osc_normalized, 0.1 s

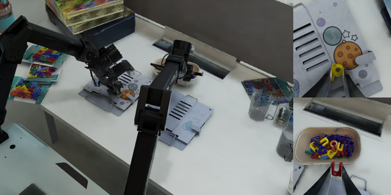R 597 -58 89, 64 28 -72, 40 -91 0, 20. L 422 108 25, 37 -16 -91, -40 -91 -1, 23. Camera -370 -648 1054, 57 44 -70, 62 -79 1

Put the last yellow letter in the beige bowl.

[0.082, 0.025, -0.018, 0.018, -0.034, -0.006, 0.89, -0.001, 0.003, 0.000, 0.000, 0.000, 0.000, 0.89]
